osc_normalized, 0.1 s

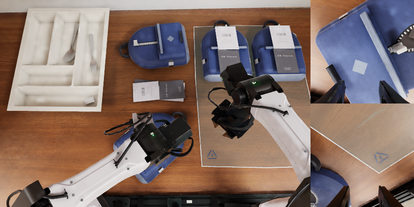R 247 -126 128, -15 14 -98, -70 -72 0, 31. L 178 107 131, 18 19 -97, 29 -95 -13, 36. Camera 59 55 896, 32 3 -95, 5 -100 -2

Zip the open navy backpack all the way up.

[-0.005, 0.054, -0.001, 0.000, 0.000, 0.000, 0.32, -0.026, 0.025, 0.005, -0.003, -0.052, 0.098, 0.22]
